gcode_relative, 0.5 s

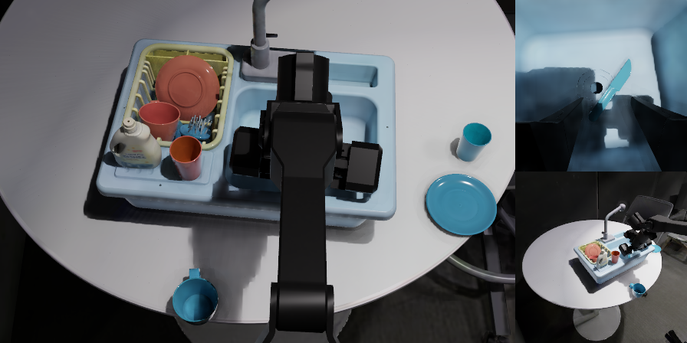R 576 -26 71, 42 -10 -90, -15 -99 4, 56. Camera 143 17 799, 50 3 -86, 4 -100 -1

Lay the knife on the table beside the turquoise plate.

G91 G1 X-2.1 Y-6.3 Z-12.1 A-2.7 B2.4 C1.4 S57.1
